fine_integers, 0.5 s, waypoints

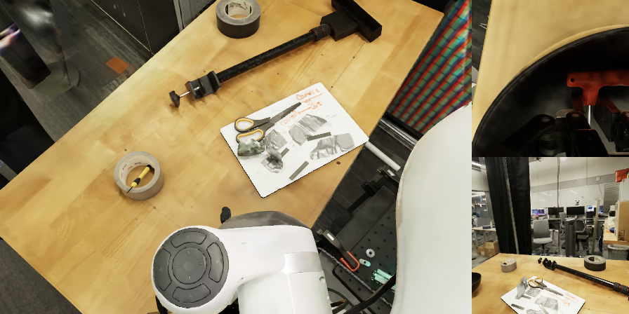R 283 408 19, 0 0 -100, 87 49 0, 12. Camera 220 401 656, 35 -29 -89, -64 -77 0
28283,40812,1948,-15784,-27135,-28,1184

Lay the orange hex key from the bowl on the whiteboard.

29395,37817,9684,-14058,-27978,-87,22
